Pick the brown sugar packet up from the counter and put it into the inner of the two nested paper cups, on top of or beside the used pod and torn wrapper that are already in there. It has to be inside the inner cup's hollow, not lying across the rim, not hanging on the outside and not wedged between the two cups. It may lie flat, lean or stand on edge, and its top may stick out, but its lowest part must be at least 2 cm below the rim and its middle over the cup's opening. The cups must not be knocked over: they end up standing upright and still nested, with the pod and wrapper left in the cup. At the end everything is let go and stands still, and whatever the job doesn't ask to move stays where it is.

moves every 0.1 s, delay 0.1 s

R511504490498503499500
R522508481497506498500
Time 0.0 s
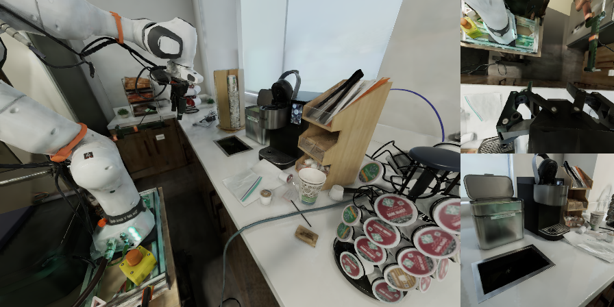C529 R435544426465593507453475585089e374472337

R541515463494512496500
R556521450492516495500
R564525443491519494500
R565527441491521494500
R565528441491521493500
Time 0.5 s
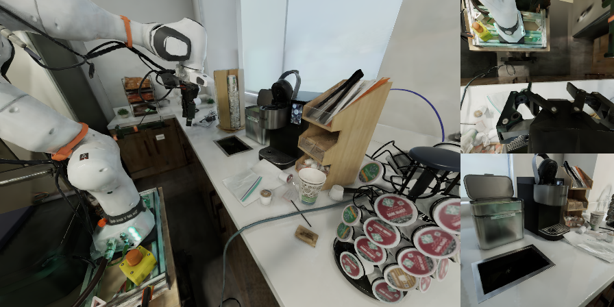C529 R451550412470595506465484592089e375472339

R564528442491521493500
R564528442491521493472
R564528442492521493472
R564529442492521493474
R564530442492521493484
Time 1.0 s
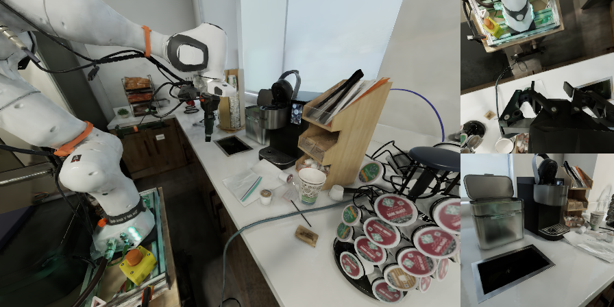C529 R476560390480598503489495599071e380470344

R564530442492522493494
R565530442493522493500
R566530443493521493500
R568530443493521493500
R568531443493521493500
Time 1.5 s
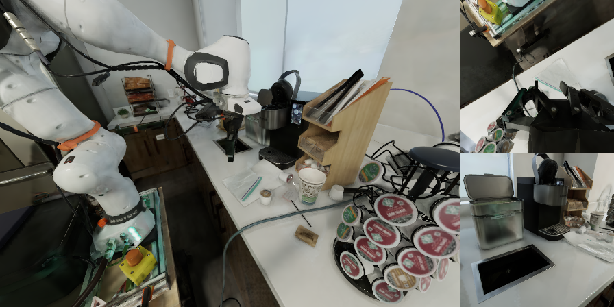C529 R499572368490600500516501599060e393469348

R569532443494522493500
R569534443495522493500
R569536442495522493500
R568539442495521493500
R568541443495521493500
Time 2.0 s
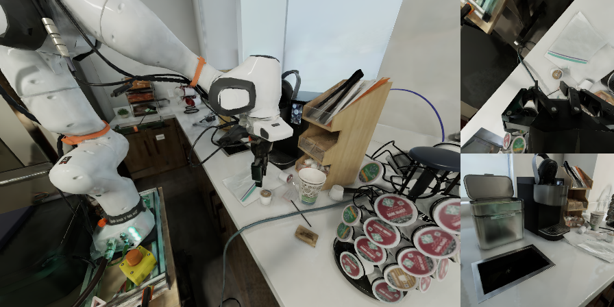C529 R522585348500600497542502591060e412470349

R562539449496519493500
R557537455497518494500
R546530465498515495500
R538524473499512496500
R528516482500509497500
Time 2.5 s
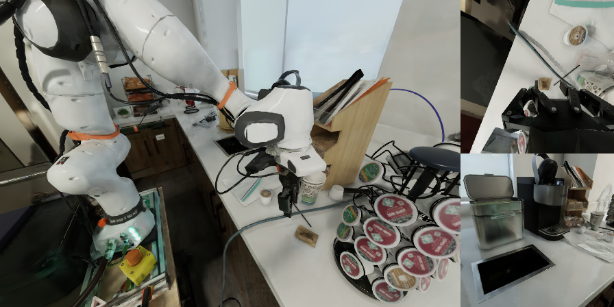C529 R541599330507599492560502580060e432477349

R521510488500507497500
R514504493501505498500
R509500496501504499500
R506498497501503499500
R505498498501503499500
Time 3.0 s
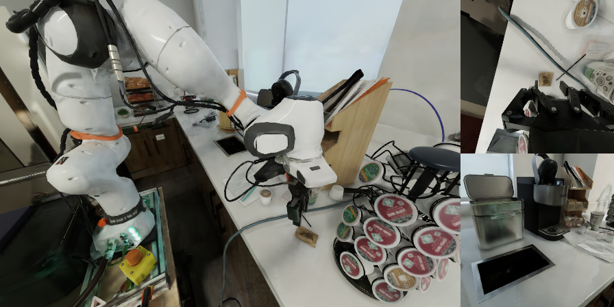C529 R546603327509599491564501577060e438480349

R504499498
R504499498
R503499498
R502500498
hold
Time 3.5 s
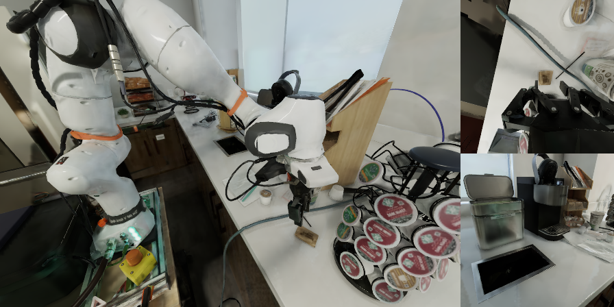C529 R547602326510599491565500576060e438481349

hold
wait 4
R506508496
R512517491501499501500
R513528490
R512534491501497502500
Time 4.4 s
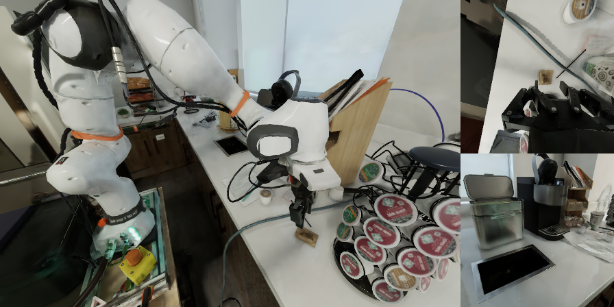C529 R548604325509599492567500574060e440482349

R510533494501496502500
R508529498501496501500
R507523500501496500500
R505518501501496499500
R504513502501496499500
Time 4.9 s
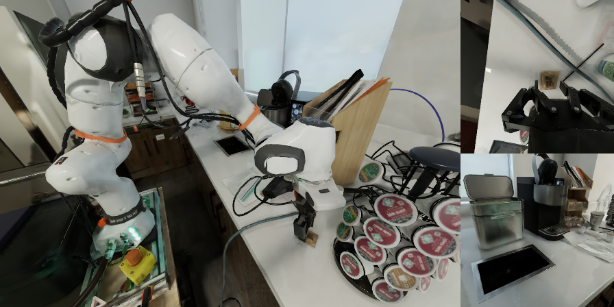C529 R550616323507599492567501574060e448488348

R503509502501496499500
R502508502501496499500
R502508502501496499500
R502508502501496499500
R501508502501496500500
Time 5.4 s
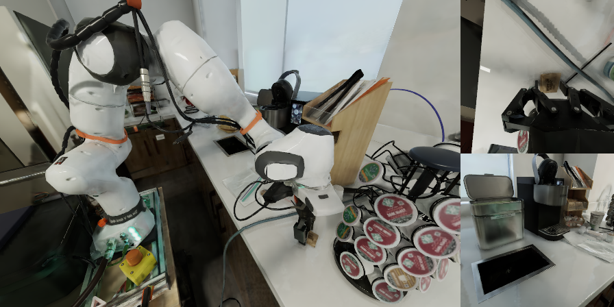C529 R551619323507599492567501574060e450489348

R501508502501496500500
R501508502501496500500
R501508502501497500500
R501508502501497500500
R501508502501497500500
R501508502501497500500
R501508502500496500500
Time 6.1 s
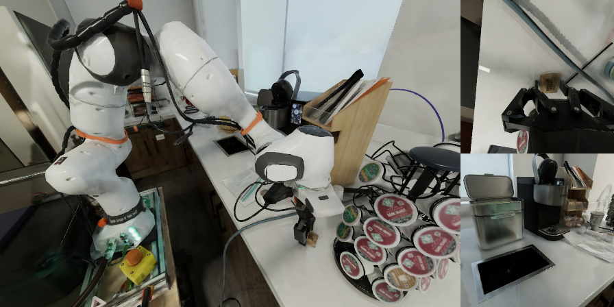C529 R551620323507599493566501575060e450490348

R501507502500497500500
R500507502
R500507502
R500507502
R499507502
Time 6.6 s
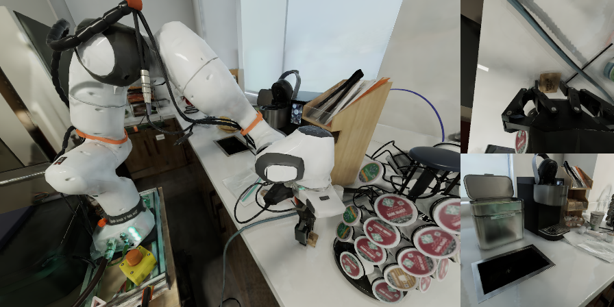C529 R551620323508599493565500576060e450490348

R499507502
R499507502
R499505502500499500494
R499503502500499500494
R499503501500499500489
R497503500500500501494
R497503500500500501460
R497504501500499501460
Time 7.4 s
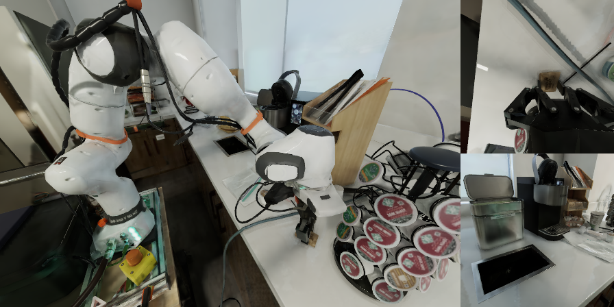C529 R552619323508599493565500576047e450490348

R496504502500499501460
R496504502500499501460
R496495502500499501460
R496486502500499501460
R497472504497499497490
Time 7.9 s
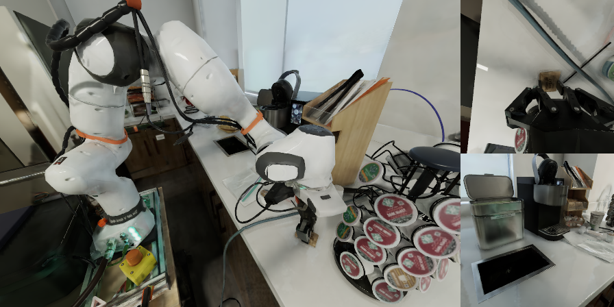C529 R552619322509599493565500576044e450489348

R498457505494499493490
R500437509488500487490
R497424513483501482490
R495419522481502479490
R493420531482502477490
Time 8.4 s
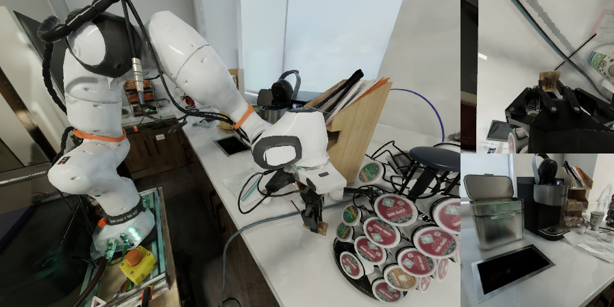C529 R558605324522596481563501578044e444485351

R494428539483502476490
R497436544484502476490
R503448549484502476490
R508456552484502476490
R510467547485503478490
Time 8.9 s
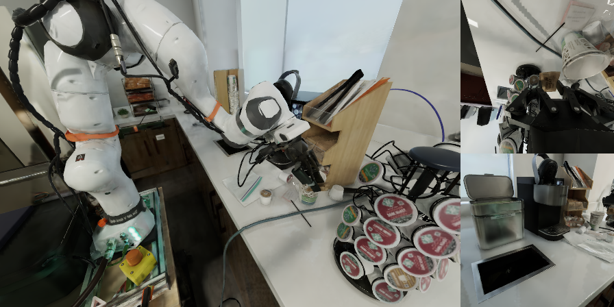C529 R563583341548577459563503578044e432477358

R514473542486503479490
R516480530488503481490
R517486522489503484490
R514490512492503487490
R511491506494502490490
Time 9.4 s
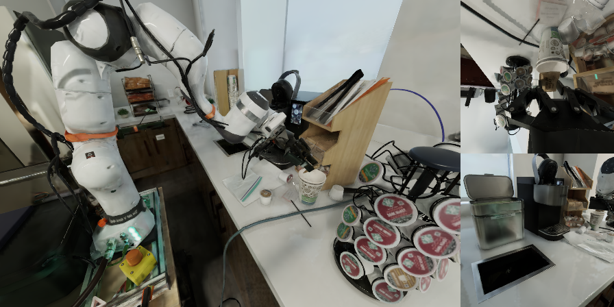C529 R567579358562559448564502577044e431478366

R508489500496502492490
R505487497497501494490
R504485496498501495490
R502484496498501495490
R501485496499501495490
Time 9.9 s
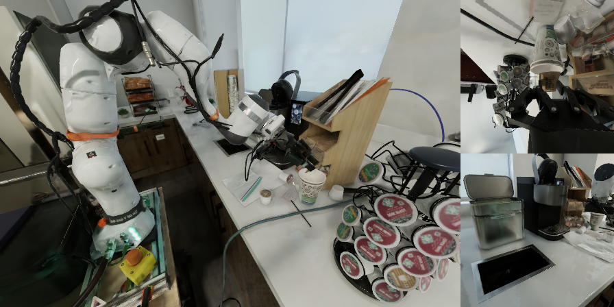C529 R569580360563555445564502576044e434480369

R501486496499501495490
R500488496499501496490
R498490497
R497493499
R497496500
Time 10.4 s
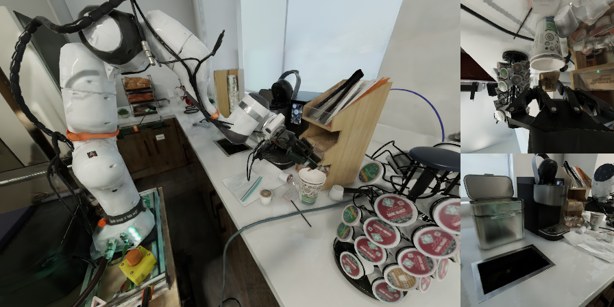C529 R570577359565551444565500576044e433480369

R496498500
R496501499
R496502499
R496503499
R497502499
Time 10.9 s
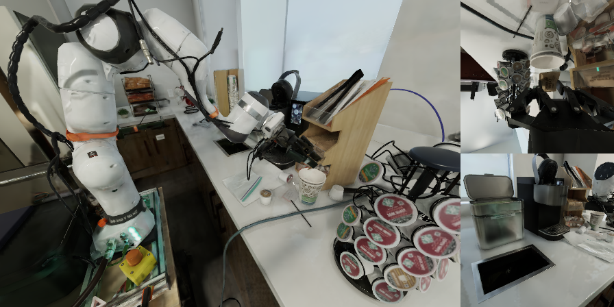C529 R570576359565551444565500576044e433480369

hold
hold
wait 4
R501507499
R500513498
R501523498
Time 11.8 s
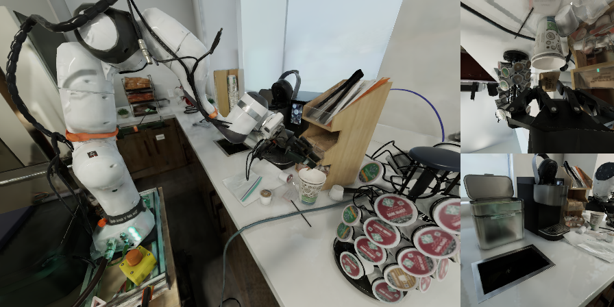C529 R569576358565551444565500576044e432479368

R502531498
R504533499
R506532500
R507526501
R508519501
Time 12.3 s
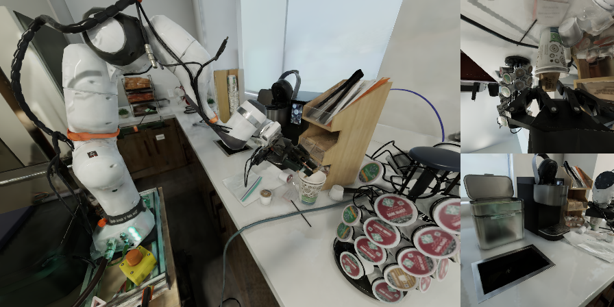C529 R567584358565551443566501575044e434481370

R509513501
R510509501
R510507501501499500514
R510506501501499500509
R510506501501499500509
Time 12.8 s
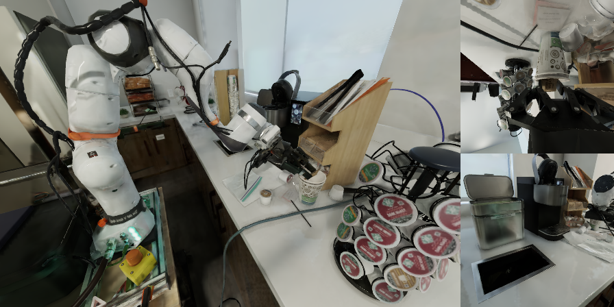C529 R566586357564551443566501575046e436482371

R510506501
R508499501
R505491502
R495470509
R486451516
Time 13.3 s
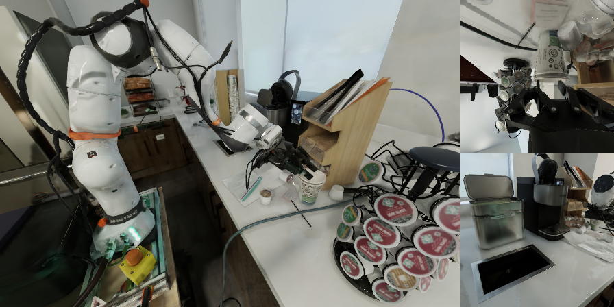C529 R568586358565551444565500576052e436482371

R477444520
R468446521
R465462516500501504536
R466477510500501505536
R472490503500501506533
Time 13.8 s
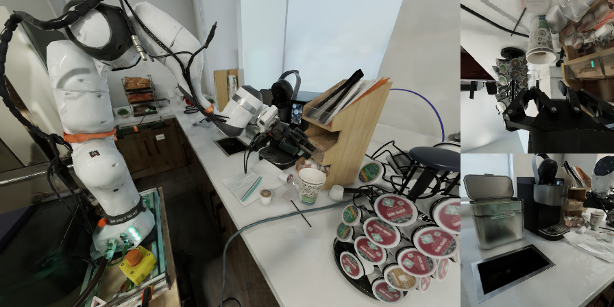C529 R566569365568549445564497577059e428477367

R477497499499501505524
R481500498499502505515
R483500498499502505507
R484500499499501505500
R484499500499501504500
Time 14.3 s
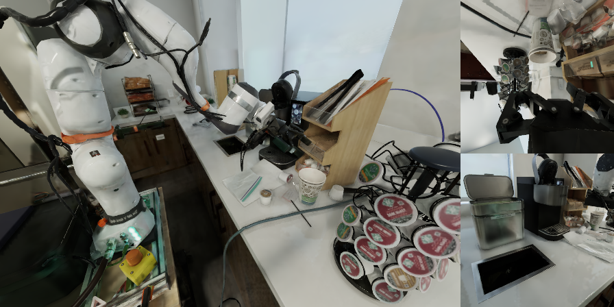C529 R564567365567550445564497577088e425475365

R486499500499501504500
R490498500
R494499500
hold
hold
